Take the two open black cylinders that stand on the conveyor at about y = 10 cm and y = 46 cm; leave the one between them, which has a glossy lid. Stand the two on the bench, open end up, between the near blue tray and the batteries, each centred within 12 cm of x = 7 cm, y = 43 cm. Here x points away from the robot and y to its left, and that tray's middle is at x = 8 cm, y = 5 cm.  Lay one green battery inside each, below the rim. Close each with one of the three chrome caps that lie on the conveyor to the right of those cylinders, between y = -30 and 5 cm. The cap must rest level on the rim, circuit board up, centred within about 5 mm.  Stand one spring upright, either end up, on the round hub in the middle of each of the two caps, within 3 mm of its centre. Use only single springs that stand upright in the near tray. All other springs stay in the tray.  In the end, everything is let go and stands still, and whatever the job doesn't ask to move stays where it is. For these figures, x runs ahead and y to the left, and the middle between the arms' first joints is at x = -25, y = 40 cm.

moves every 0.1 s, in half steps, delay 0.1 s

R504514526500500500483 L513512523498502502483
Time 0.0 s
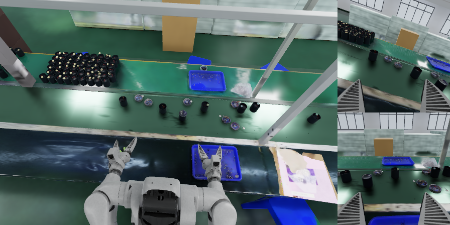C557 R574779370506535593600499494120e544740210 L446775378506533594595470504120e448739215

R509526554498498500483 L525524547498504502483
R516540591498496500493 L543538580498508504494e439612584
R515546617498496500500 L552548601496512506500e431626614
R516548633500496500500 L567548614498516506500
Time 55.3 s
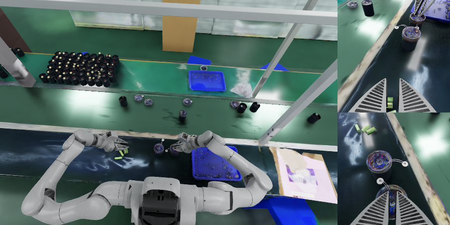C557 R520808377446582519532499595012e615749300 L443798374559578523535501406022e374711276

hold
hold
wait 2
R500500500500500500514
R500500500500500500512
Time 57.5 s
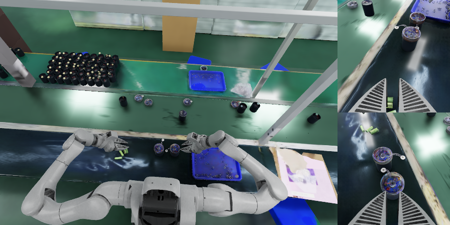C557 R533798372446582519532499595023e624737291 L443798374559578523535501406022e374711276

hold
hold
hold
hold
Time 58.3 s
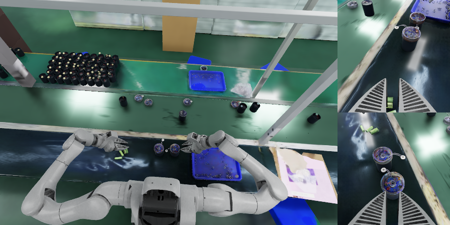C557 R533798372446582519532499595023e624737291 L443798374559578523535501406022e374711276

hold
hold
hold
hold
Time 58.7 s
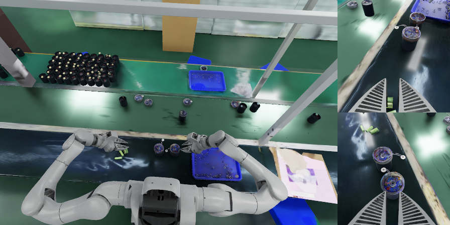C557 R533798372446582519532499595023e624737291 L443798374559578523535501406022e374711276

done
